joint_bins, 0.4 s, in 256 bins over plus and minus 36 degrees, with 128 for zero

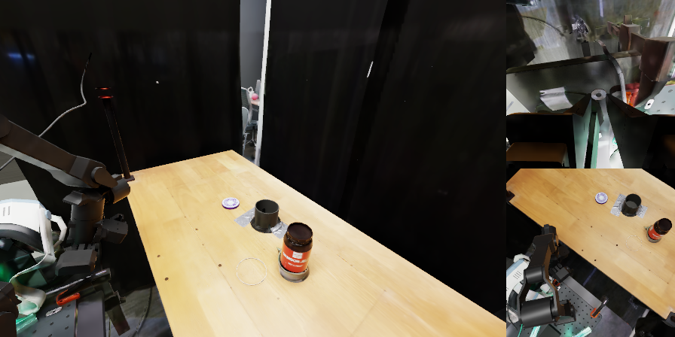R joints 52 97 47 -53 -14 57, 90 189 25, -33 -1 -94, -10 -99 5, 16. Camera 248 -321 485, 49 74 -46, 85 -53 4

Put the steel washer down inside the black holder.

121 136 143 127 132 119 38
